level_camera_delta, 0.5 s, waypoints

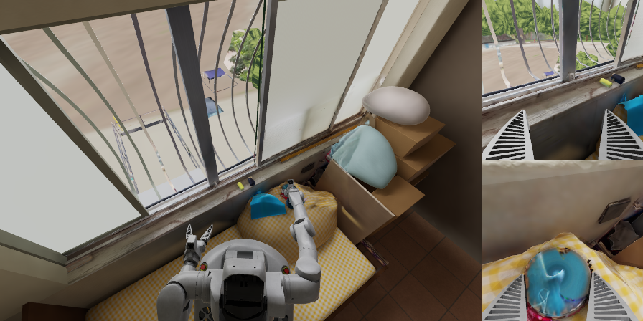R 372 1398 850, 13 78 61, 99 -17 1, 99. L -247 1139 449, 3 38 92, 100 -1 -2, 119. Camera 1675, -1 77 64, 100 1 0

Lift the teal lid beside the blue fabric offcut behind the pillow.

R495503498499500501496
